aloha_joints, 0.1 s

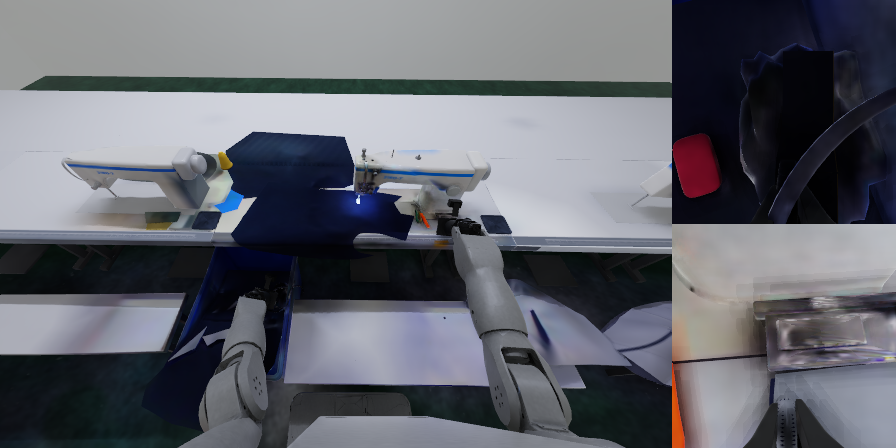R joints -17 -12 -3 67 -9 -41 3, 729 -373 16, 69 -6 -73, -10 -100 -1, 9. L joints 17 2 29 -30 -43 11 27, 542 351 -280, 44 -12 -89, -27 -96 0, 9. Torso joints -295. Base. Camera 158 60 780, 60 0 -80, 0 -100 0
[0.298, 0.041, 0.506, -0.527, -0.749, 0.190, 0.476, 0.10, -0.290, -0.208, -0.049, 1.167, -0.163, -0.714, 0.044, 0.10, -0.295, 0.000, 0.000, 0.000]

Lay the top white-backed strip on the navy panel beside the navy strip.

[0.299, 0.044, 0.508, -0.516, -0.747, 0.176, 0.468, 0.04, -0.286, -0.209, -0.052, 1.182, -0.163, -0.728, 0.044, 0.03, -0.295, 0.000, 0.000, 0.000]
